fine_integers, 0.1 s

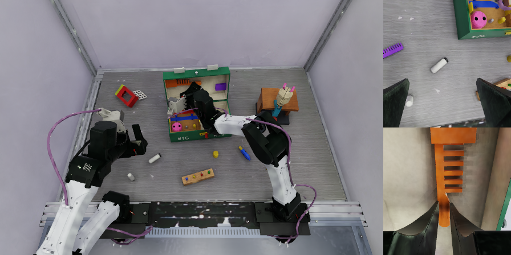R 505 29 167, 89 43 -17, 18 2 98, 14. L 204 242 217, 76 -17 -63, -2 -97 24, 87. Camera -159 17 955, 50 2 -87, 0 -100 -2
50549,2872,16747,11176,16649,14627,1424,20378,24158,21678,26472,1269,12152,8680

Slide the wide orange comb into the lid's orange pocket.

50551,3237,16829,10982,16725,14721,0,20392,24165,21702,26466,1283,12165,8680
